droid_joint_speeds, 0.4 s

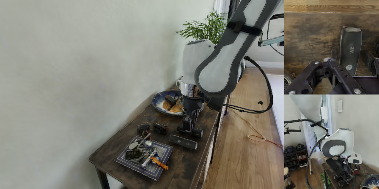R joints -13 27 4 -133 -5 161 -5, 503 -70 30, 0 0 -100, -1 100 0, 49. Camera 371 422 437, 54 -73 -43, -82 -56 -8

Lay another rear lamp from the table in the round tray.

[-0.02, -0.10, 0.02, -0.02, 0.01, -0.08, -0.01, 0.44]
